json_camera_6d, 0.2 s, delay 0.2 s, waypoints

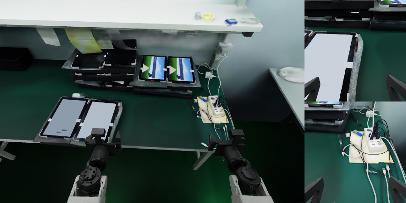R 300 145 662, 0 -53 85, 100 1 1, 89. L -193 138 649, -1 -53 85, 100 2 2, 89. Base. Head 0 52. Camera 723, 1 -61 -79
{"right": {"position": [0.300, 0.145, 0.662], "rotation": [0.017, -0.851, -0.526, 1.000, 0.013, 0.013], "gripper": 0.089}, "left": {"position": [-0.193, 0.138, 0.649], "rotation": [0.033, -0.846, -0.532, 0.999, 0.025, 0.023], "gripper": 0.089}, "base": [0.000, 0.000, 0.000], "head": [0.000, 0.915]}

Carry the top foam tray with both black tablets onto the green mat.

{"right": {"position": [0.300, 0.145, 0.662], "rotation": [0.018, -0.851, -0.525, 1.000, 0.013, 0.012], "gripper": 0.089}, "left": {"position": [-0.193, 0.138, 0.649], "rotation": [0.033, -0.846, -0.533, 0.999, 0.024, 0.023], "gripper": 0.089}, "base": [-0.001, 0.000, 0.000], "head": [0.000, 0.915]}
